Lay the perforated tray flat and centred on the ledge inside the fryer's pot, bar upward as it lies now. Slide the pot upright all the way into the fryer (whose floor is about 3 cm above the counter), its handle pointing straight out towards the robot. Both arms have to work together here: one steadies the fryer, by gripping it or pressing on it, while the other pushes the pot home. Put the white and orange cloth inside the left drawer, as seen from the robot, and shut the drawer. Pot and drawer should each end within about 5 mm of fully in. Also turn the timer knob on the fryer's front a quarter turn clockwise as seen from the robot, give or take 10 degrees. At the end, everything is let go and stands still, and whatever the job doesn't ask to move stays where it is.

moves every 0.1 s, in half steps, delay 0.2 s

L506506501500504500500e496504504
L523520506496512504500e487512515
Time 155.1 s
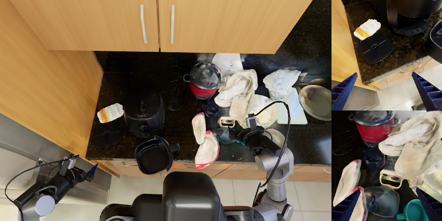C564 R589736342484559579598500519104e610737245 L401737301532559575591504458103e398696188

L545540512493524509500e473522531
L570554517493538515500e462530548
L582562518492548521500e456534565
L588566515493556527500e453534579
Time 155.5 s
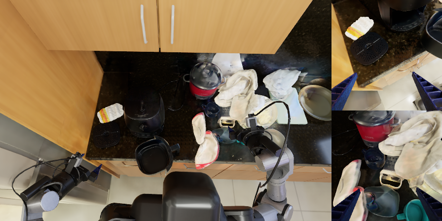C564 R589736342484559579598500519104e610737245 L406743303537563568585507447103e394699192

L582564516496560537500e455530591
L568560517496562545500e458522601
L550550521501564552500e462510608
L527536530506560558500e470496607
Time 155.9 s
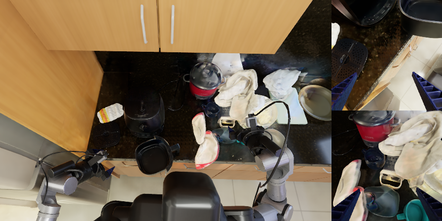C564 R589736342484559579598500519104e610737245 L420756305544574551559518422103e386705206

L506520536508554562500e480484604
L486502546512550565500e487472596
L473484551516544563500e494464583
L467468553518534559500e499460568
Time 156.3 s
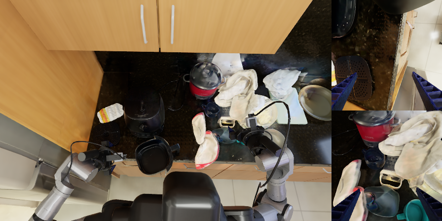C564 R589736342484559579598500519104e610737245 L424764313522590537503537407103e380703230

L465460550517526553500e501462556
L470458543516520543500e504464542
L477464532511514531500e503472528
L486476519506508520500e504484518
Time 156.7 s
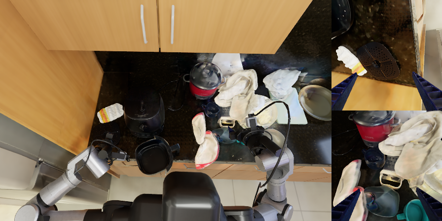C564 R589736342484559579598500519104e610737245 L418758323496589545468541415103e379697243

L495490509503504508500e501494506
hold
hold
hold
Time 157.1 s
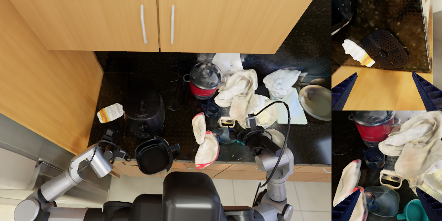C564 R589736342484559579598500519104e610737245 L414753327486585550456540419103e379693247

hold
L498498502500498500500e500500502
L487500509500492498500e500506504
L472504517497482494500e501514508
L460508524495474488500e503522514
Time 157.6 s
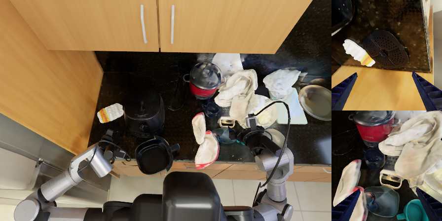C564 R589736342484559579598500519104e610737245 L414753328486585550457540419103e380693247

L455512529493470487500e504526522
L453516531490466485500e507530529
L457520530488464481500e509530535
L463524530486464479500e514530543
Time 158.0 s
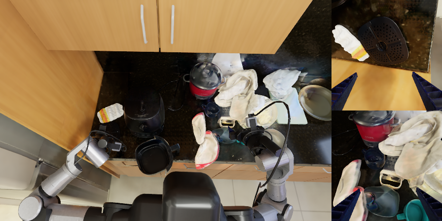C564 R589736342484559579598500519104e610737245 L406755333483588544476539411103e380697251

L472528527484464477500e519528548
L486528523482466478500e524522556
L498526522480470480500e528516560
L508522519478474480500e530510563
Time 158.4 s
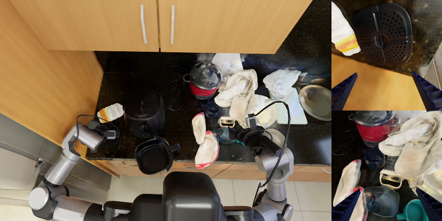C564 R589736342484559579598500519104e610737245 L399760338488595530504531405103e384703260

L516516517478476482500e534504561
L520508516481480486500e534498557
L523502514483484488500e533494553
L521498512485486489500e531490545
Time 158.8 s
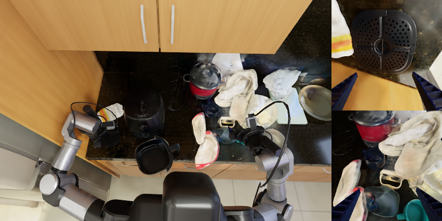C564 R589736342484559579598500519104e610737245 L400764342497599514525514404103e390705271

L519494508487488491500e528490537
L515494505489490495500e523490528
L510496503494494497500e514494517
L506500501e507498507
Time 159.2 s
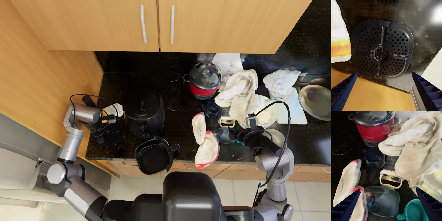C564 R589736342484559579598500519104e610737245 L404763344503600504534502406103e395703280

hold
hold
hold
hold
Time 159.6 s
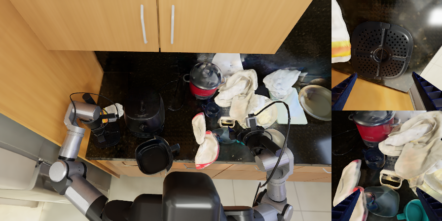C564 R589736342484559579598500519104e610737245 L405763344504600502536500407103e396703281

hold
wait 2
L500512502500502500460
L500524504500502500460
L498520502500500502460
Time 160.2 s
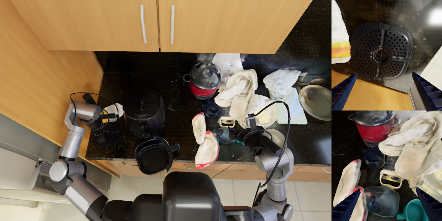C564 R589736342484559579598500519104e610737245 L405763344504600502536500407096e397703282

L498520504500500502460e498486500
L499524506500502500460e500484502
L492518503498500502470
L496518504500500502485
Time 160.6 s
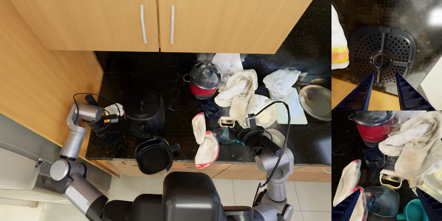C564 R589736342484559579598500519104e610737245 L406768345504600502535500406034e397703282

L501524508500500500495
L498520502
L496520502e500494502
L496524504e500494502
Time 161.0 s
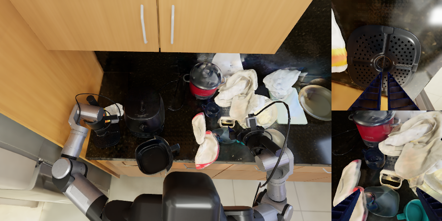C564 R589736342484559579598500519104e610737245 L406772346504600501535500406011e398703283

L494516503
L498514502
L500518502
L498524500
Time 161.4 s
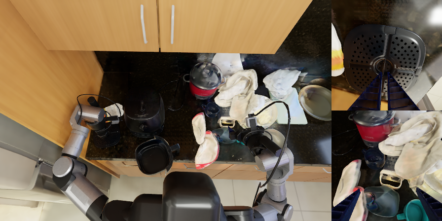C564 R589736342484559579598500519104e610737245 L406776347503600501535500406011e398703283

L498524500
L498514500
L498504498
L498502500500502502489
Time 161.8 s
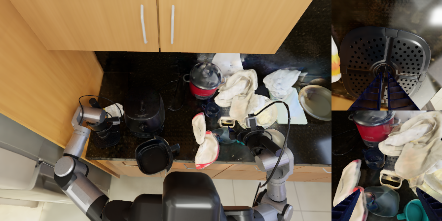C564 R589736342484559579598500519104e610737245 L406780347504600501535500406011e399705283

L498500500500502502489
hold
hold
hold
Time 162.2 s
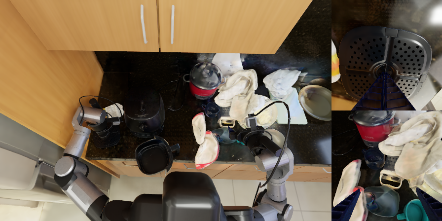C564 R589736342484559579598500519104e610737245 L406780347503600501534500406003e398704283

L500478498
L500456496
L503432488
L506424475e473450474
L507420469e471444471
L505420465
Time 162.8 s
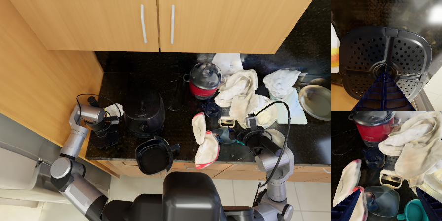C564 R589736342484559579598500519104e610737245 L406771344503600500534499406003e396700281

L507422467
L507424469
L504456483
L502484498
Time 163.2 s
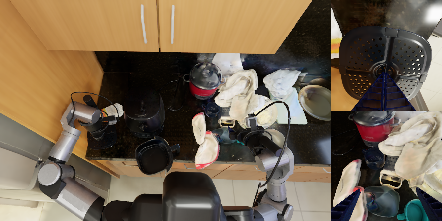C564 R589736342484559579598500519104e610737245 L407757338503600500534499406003e392691277

hold
hold
L502496498e497496494
L507492491504500500498e492490485
L512488483506498499498e485480471
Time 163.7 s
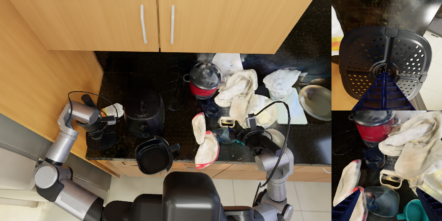C564 R589736342484559579598500519104e610737245 L407751335503600501534500406003e391688274

L519484468506500501498e482472464
L526486453506500501498e480466456
L532490439e481462448
L533496426500498500498e485460447
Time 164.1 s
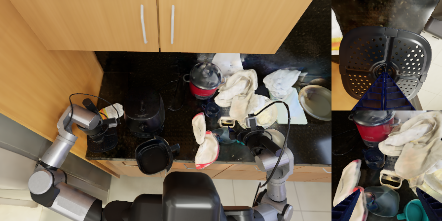C564 R589736342484559579598500519104e610737245 L411748331503600505535504406003e388684269

L534502418e489460447
L532508414496498500498e491464451
L528510419492496501498e496470458
L522508434492496501498e499478468
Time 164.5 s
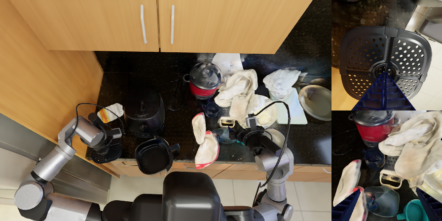C564 R589736342484559579598500519104e610737245 L418748315503600505537504407003e385676258

L512504461e500486478
L505502485e499494488
hold
hold
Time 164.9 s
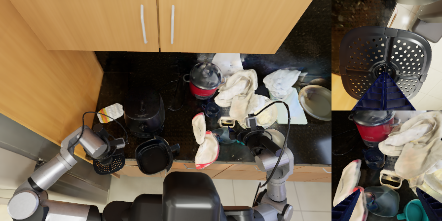C564 R589736342484559579598500519104e610737245 L422749304503600501539500408003e385672253

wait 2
L508500501e500502504
L529504509500498496498e502512522
L556510517497496492498e507526548
L581510524497494492498e515534571
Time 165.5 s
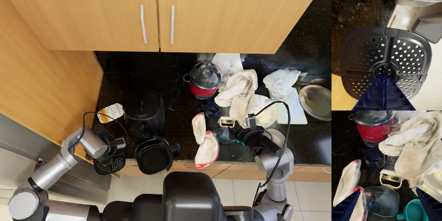C564 R589736342484559579598500519104e610737245 L423749304504600501540500408003e385673255

L601508526497494494498e529538588
L615506521498494496498e544536598
L622502516500496498498e560532601
L623500508500496502498e574524599
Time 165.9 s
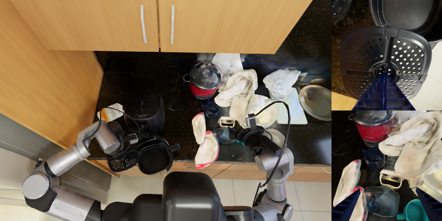C564 R589736342484559579598500519104e610737245 L442752308508600499545496411003e390679269

L617496501500496504498e583516590
L602494494503498506498e584508574
L586494492505498508498e578502559
L563496490505500506498e562500540
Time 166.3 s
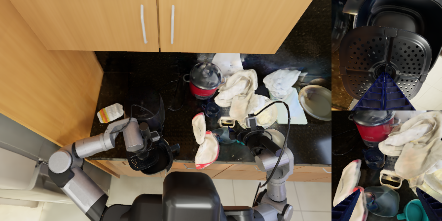C564 R589736342484559579598500519104e610737245 L466752309507600500549496413003e404684288

L536496494e536500523
L512498499e515500509
hold
hold
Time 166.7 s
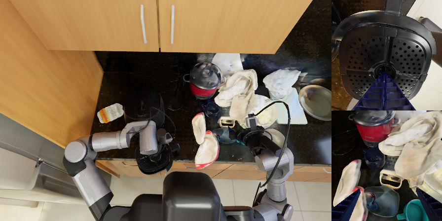C564 R589736342484559579598500519104e610737245 L478751307504600502549500413003e415684296

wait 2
L500512504
L498524504
L498530502
L500524500e502494500
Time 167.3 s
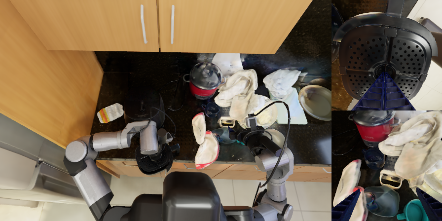C564 R589736342484559579598500519104e610737245 L478752308504600503550500413003e415685296

L500524498e502492500
L496526500
L498530498
L500532498
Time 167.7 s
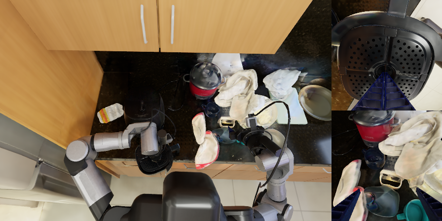C564 R589736342484559579598500519104e610737245 L478757309504600502550500413003e415685296

L498532496
L498522496
L500520496
L502526496
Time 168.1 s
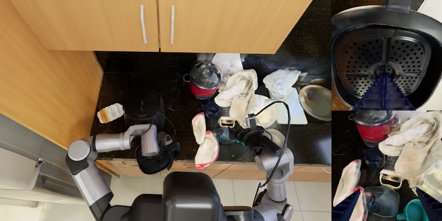C564 R589736342484559579598500519104e610737245 L478763309504600502549500413003e415688296

L500532496
L500530496
L500530496
L500530496
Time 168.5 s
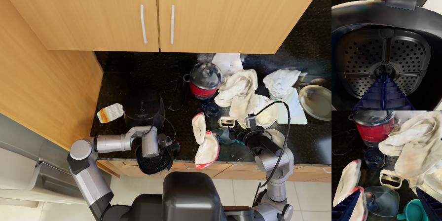C564 R589736342484559579598500519104e610737245 L478768309504600503549500413003e415691297

L500530496
L500520498
L500518498
L500520500
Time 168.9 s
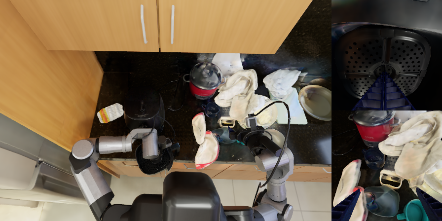C564 R589736342484559579598500519104e610737245 L478773309504600503549500413003e415693297

L500516498
L500506498
L500502498498500500514
L500502498498500500509
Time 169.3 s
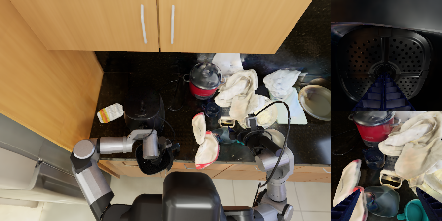C564 R589736342484559579598500519104e610737245 L477776309504600502549500413003e415695297

L500502498500500500505
hold
hold
hold
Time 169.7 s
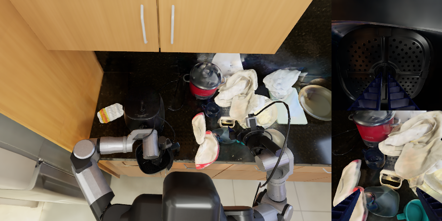C564 R589736342484559579598500519104e610737245 L478776309504600502549500413012e415695297

L500470500500500500540
L500440500500500500540
L505414506502502500540
L502404504502502500540
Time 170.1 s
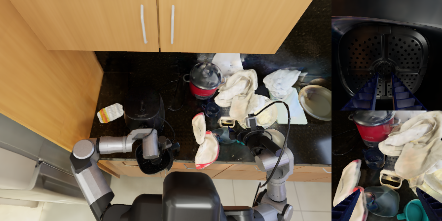C564 R589736342484559579598500519104e610737245 L477773308503600501550499413035e415693297

L503406508504500500538
L503412508502498500522
L503448506502500500507
L501482508e499480494
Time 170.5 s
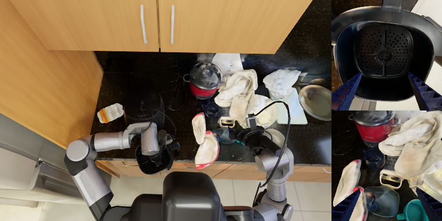C564 R589736342484559579598500519104e610737245 L478755308503600501549499413091e415684296

Le498488496
hold
hold
hold
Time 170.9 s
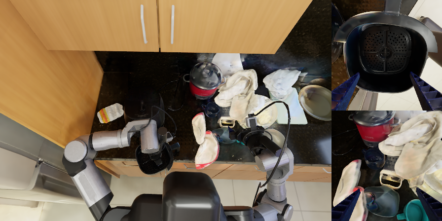C564 R589736342484559579598500519104e610737245 L478750309503600502549500413095e416681295

L502500500500498500500e500500500
L506500501500492500500e504498502
L511500505500484500500e508498503
L517500506500476498500e515498507
L523500508500470498500e519496508
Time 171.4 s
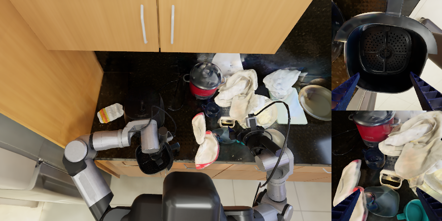C564 R589736342484559579598500519104e610737245 L478750309503600502553500415095e417680296

L527500509500466500500e525496512
L529500511500460500500e529494511
L531500513500456500500e529494511
L534500515500452500500e533492511
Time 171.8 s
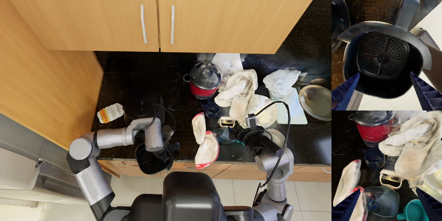C564 R589736342484559579598500519104e610737245 L483750310503600503571500430095e421680298

L536500515500450500500e535492511
L536500515502450500500e535492509
L536500515502450500500e535492509
L536500515502448500500e537490506
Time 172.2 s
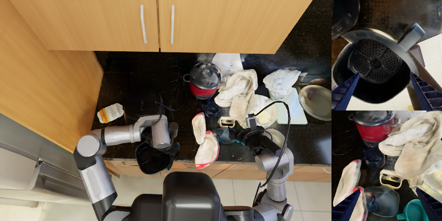C564 R589736342484559579598500519104e610737245 L490750313501600504592500460095e428678300

L534500515504448500500e537490506
L532502515504452502500e537490504
L530502515504456502500e537492504
L528500515504458500500e532492503
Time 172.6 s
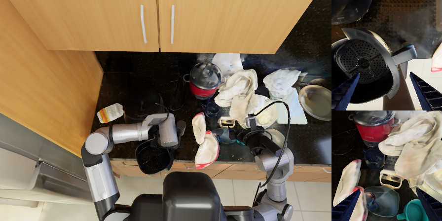C564 R589736342484559579598500519104e610737245 L497750316499600506600501498095e435676301

L523500514504462500500e526492501
L521500510504468500500e524494502
L517500506502474500500e520496500
L513500507502482500500e514496501
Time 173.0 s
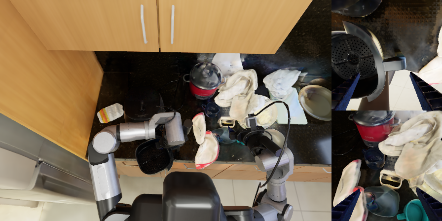C564 R589736342484559579598500519104e610737245 L502750319497600509596501528095e441675302

L509502505502490500500e510498499
L504502502e504498500
hold
hold
